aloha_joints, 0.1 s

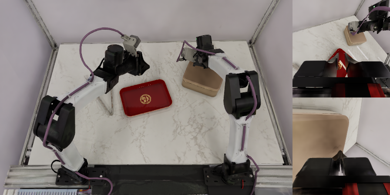R joints 9 124 96 -26 17 -70, 543 -289 88, 61 -18 -77, 74 -21 63, 0. L joints -25 99 70 7 18 -11, 431 36 202, 66 -66 -35, -59 -75 30, 22. Camera -169 7 955, 50 3 -86, 0 -100 -3
[-0.439, 1.720, 1.218, 0.119, 0.315, -0.192, 0.25, 0.163, 2.163, 1.679, -0.457, 0.301, -1.220, 0.00]

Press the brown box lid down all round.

[-0.439, 1.720, 1.218, 0.119, 0.315, -0.192, 0.26, 0.172, 2.216, 1.659, -0.469, 0.281, -1.250, 0.00]
